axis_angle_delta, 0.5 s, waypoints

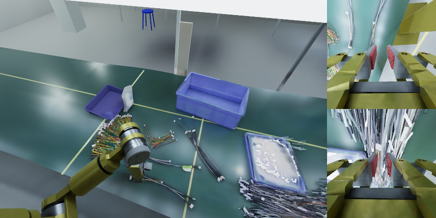R 224 -758 97, 3 31 -95, -100 8 0, 18. L 328 102 203, 0 0 -100, -100 5 0, 24. Base. Camera 61 -1 928, 69 0 -73, 0 -100 -1

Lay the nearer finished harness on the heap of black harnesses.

right position: -0.2 -0.3 -1.0; rotation: -0.72 -0.02 -0.70 0.3; gripper: 0.0
left position: 0.0 0.0 0.0; rotation: 0.05 1.00 -0.03 0.1; gripper: 2.5
